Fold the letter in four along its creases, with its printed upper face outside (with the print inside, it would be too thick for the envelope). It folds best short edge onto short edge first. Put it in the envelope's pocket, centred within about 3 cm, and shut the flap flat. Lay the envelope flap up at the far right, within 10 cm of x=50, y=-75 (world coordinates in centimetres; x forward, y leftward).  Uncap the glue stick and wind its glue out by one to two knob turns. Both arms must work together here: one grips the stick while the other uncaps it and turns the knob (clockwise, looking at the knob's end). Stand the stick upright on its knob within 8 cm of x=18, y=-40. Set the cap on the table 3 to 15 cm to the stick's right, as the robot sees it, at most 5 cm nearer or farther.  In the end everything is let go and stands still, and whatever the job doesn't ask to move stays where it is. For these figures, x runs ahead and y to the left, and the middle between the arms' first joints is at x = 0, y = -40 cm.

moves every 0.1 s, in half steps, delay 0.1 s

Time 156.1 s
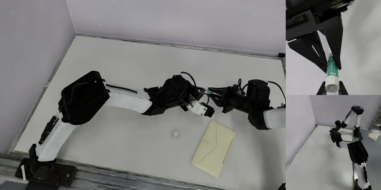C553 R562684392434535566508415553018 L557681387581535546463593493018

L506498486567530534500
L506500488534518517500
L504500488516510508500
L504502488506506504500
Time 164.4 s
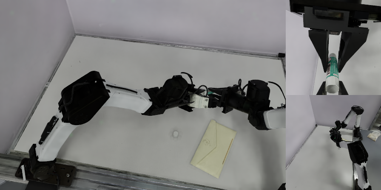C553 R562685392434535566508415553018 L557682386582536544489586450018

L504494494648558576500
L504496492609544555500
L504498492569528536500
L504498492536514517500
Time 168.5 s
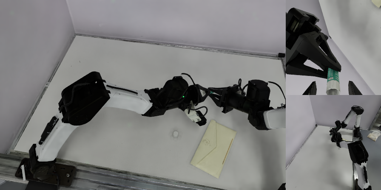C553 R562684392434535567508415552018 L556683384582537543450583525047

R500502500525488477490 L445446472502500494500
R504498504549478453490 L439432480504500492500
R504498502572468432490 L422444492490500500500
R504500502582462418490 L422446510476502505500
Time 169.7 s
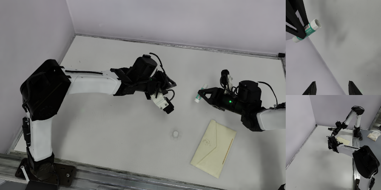C553 R551683389432534565439425475018 L524682391573562529438578489047

R436484494537490477490 L450470491460502499500
R432490492537490475490 L446470487458500499500
R442496494533492479490 L457470481462502497500
R434498486535490479490 L452468483460500497500
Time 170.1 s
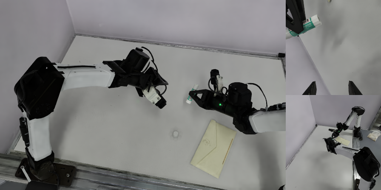C553 R540682385429531564435436459018 L515682393570568520437573473047

R432498484537490479490 L453468479458500495500
R440498486535494481490 L461468477462502495500
R435502476537492481490 L457468475460500495500
R435502474539492481490 L457466473458500493500
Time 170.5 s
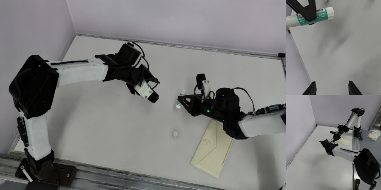C553 R531683382428530563433447448018 L509682394569571513438568461047

R443502478536494483490 L461466471462500493500
R439510468536494483490 L459464471460498491500
R441514466538494483490 L459464469460498491500
R445514464538494485490 L463466467460498491500
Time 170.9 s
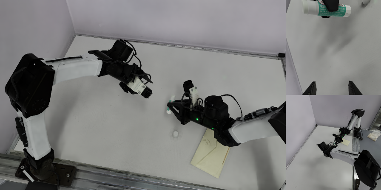C553 R521684376426526562433462436018 L502683393569572505441561447047

R445520458538494485490 L461468467460496489500
R447522455538496487490 L461470465458496489500
R449524451538496487490 L463470463458496489500
R451530445536496487490 L461474461456496489500
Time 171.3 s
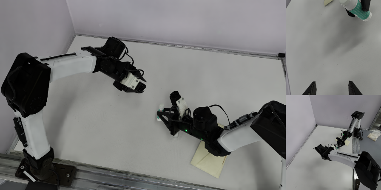C553 R510688368424522561436477427018 L496681393571571499445554436047

R458532443536496487490 L461478457456496489500
R462534443538498489490 L461480455454496489500
R477524461530500493490 L471480455462498489500
R492512482520502497490 L467482451456496489500
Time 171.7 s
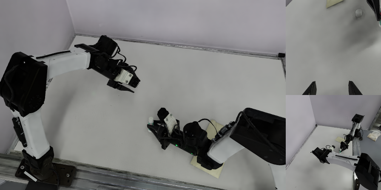C553 R501696357421518559440495420018 L490680393573567492452544424047

R506494500512506500490 L459484449450494487500
R510488508508506502490 L451484449444490484500
R510496506506506500490 L449484451440488482500
R510498504 L465482451452492483500
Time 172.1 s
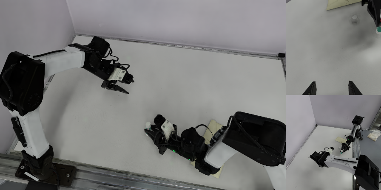C553 R500695356421515559440498420018 L484681392576564487458533416047

R508500502 L473478451454494483500
R508506500 L477476453457494481500
R506508498 L477474455457494481500
R504510498 L481476459462496483500
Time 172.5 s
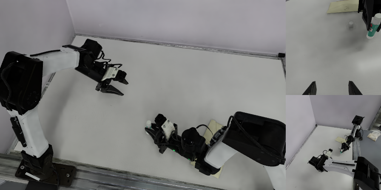C553 R501694357422513561438500421018 L479681390580557483466520408047

R502508498 L485476460466496485500
R500506498 L487478460466496483500
R500506498 L483480462464494483500
R500506500 L485478466468496485500
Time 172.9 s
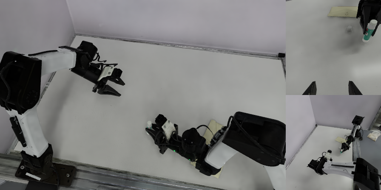C553 R501694357422513561438500421018 L477681390582553481470513406047

R500504500 L489474468472498485500
R500504500 L491476466472498485500
L495478466474500485500
L497480468478500487500
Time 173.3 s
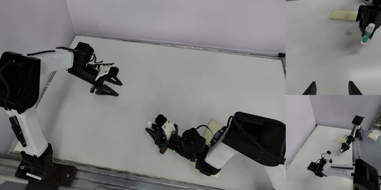C553 R501694357422514561438500421018 L475680390584550481473508404047

L499480468480502487500
L501480468482502490500
L501480468482502490500
L499482470484502490500
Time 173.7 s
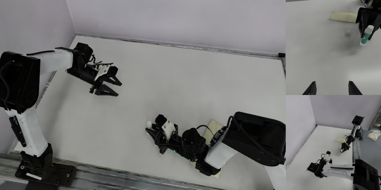C553 R501694357422514561438500421018 L475680389585548480474506404047

L499482472486502492500
L500482482490502492500
L500484490496502494500
L500492496
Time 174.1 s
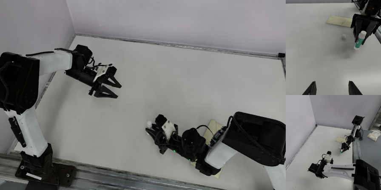C553 R501694357422514561438500421018 L475679386587544477474501404047

hold
hold
hold
L502502504
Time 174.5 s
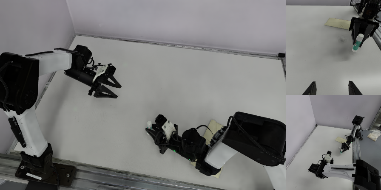C553 R501695357422514561438500421018 L474678385587543476474499404047

L502502504
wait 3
R498518496
R496532494
R494534494
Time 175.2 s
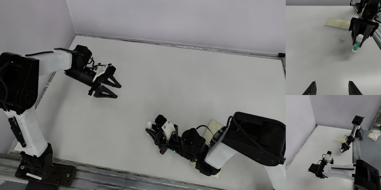C553 R501698356422517561438500421018 L474678385587543476473500404047

R492520494
R488498498506500510490
R486486502508500514490
R486488502508500512490
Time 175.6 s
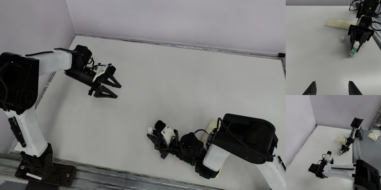C553 R502705356423520561438501421018 L474678385587543476473500404047

R486492502506500510490
R486496500504500508490
R488502500
R488506500
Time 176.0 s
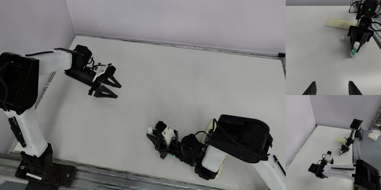C553 R502705356422515561438500421018 L475678385587543476473500404047

R490508500
R490510498
R492510498
R492510498
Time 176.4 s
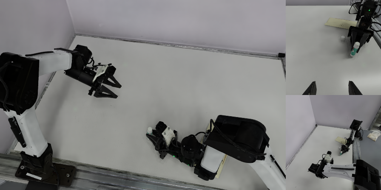C553 R502705356422513561438500421018 L475678385587543476473500404047

R492510498
R490510498
R490510498
R494510500
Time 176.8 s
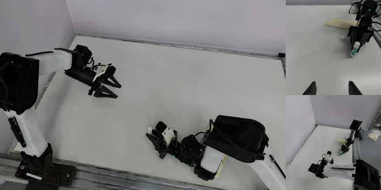C553 R501705356422512561438500421018 L474678385587543476473500404047

R498510498
R498510496
R500510496
R500510496
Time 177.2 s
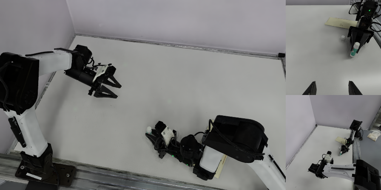C553 R501705357422512562438500422018 L474678385587543476473500404047

R498510496
R500510496
R498508496
R500508496
R500508496
R500508496
R500508498
R500508498
R500508498
R500504498
R500502498
R500502498498498496529
R500500498498498498529
R500498498500498498526
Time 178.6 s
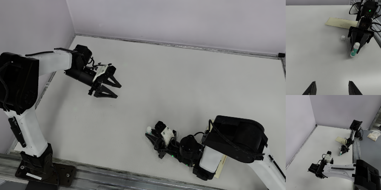C553 R501707357423516562437500422032 L474678385587543476473500404047

R498468502506500508500
R496464502508500510500
R496464502508500510500
R498464502508500510500
R496466502508500510500
R498466502508500510500
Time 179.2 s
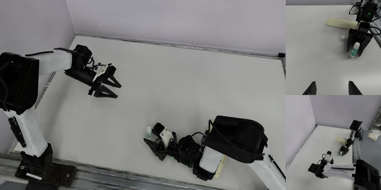C553 R501710356424520561437500422045 L474678385587543476473500404047

R496466504508500510500
R498472504506500508500
R498476504504500506500
R498484502
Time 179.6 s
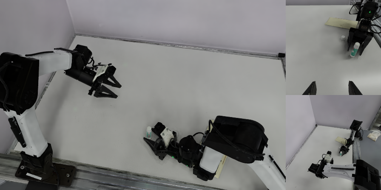C553 R501706356423515562437499422045 L474678385587543476473500404047

R510480494
R520476487
R535458475
R539440471
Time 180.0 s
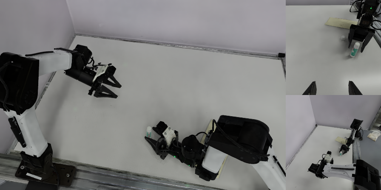C553 R504702355423514562437499422045 L474678385587543476473500404047

R539442471
R537456473
R532490483497498476500
R532518487493494458500
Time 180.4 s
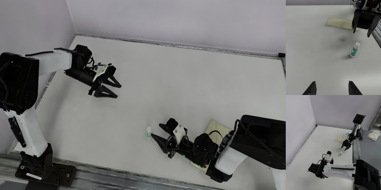C553 R509688350422508562438499421045 L474678385587543476473500404047

R532536493492490444500
R536552491490486436500
R548574491488484430500
R558592486484484426500
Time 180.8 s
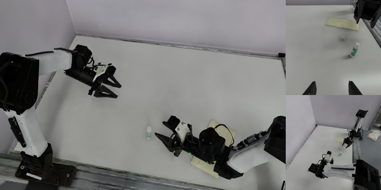C553 R511682349421518558442509419045 L474678385587543476473500404047

R565596476480480427500
R571592468480478429500
R579590460478476431500
R583590452476474433500
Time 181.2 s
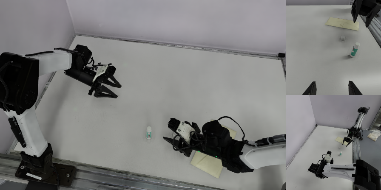C553 R520688346424542550455522414045 L474678385587543476473500404047

R590590442472474435500
R594590435470472439500
R576578444473478451500
R578578440473478455500
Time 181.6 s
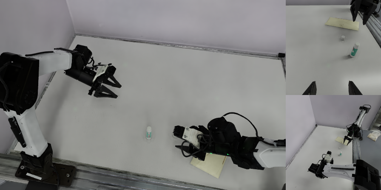C553 R530693340431561539470525408045 L474678385587543476473500404047

R582578432471478455500
R580574434471480459500
R584572428469478461500
R580570426469478465500
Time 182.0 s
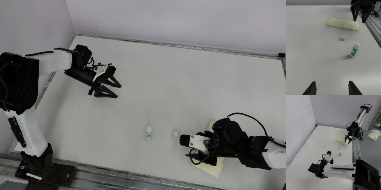C553 R538697334436571529481522404045 L474678385587543476473500404047

R580572424467480465500
R568562430469484469500
R549548447475488477500
R537540461478494481500
